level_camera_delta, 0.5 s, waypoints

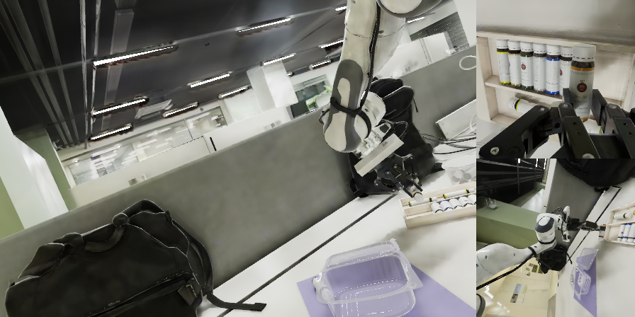R 413 326 873, 39 91 -12, -84 40 37, 22. Camera 415, -2 6 100, 93 37 0

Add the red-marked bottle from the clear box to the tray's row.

R513519519501501497478
